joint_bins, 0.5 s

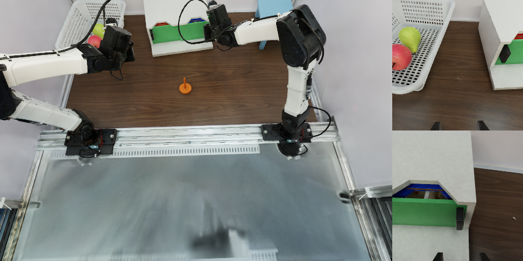R joints 39 114 75 4 24 16, 467 -113 123, 84 15 -53, 19 -98 1, 29. L joints -44 73 44 -15 -43 -32, 317 255 171, 85 12 -51, 13 -99 -2, 30. Camera -291 -23 746, 39 -1 -92, -3 -100 0

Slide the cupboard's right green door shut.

128 127 130 124 127 128 86 128 128 128 128 128 128 87
